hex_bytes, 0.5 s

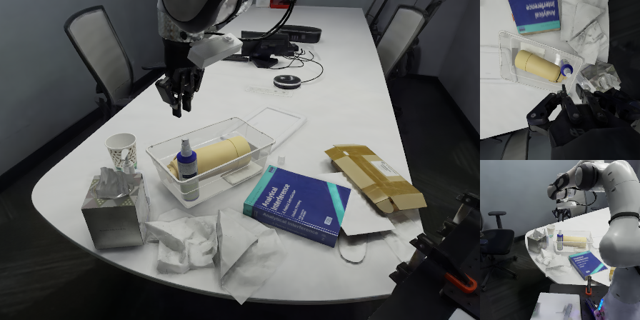R -127 329 661, -8 99 7, -52 2 -85, 31. Camera 597, 1 58 81, 100 -3 0

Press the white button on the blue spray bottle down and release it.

7FD7FF7F67F67FD802000
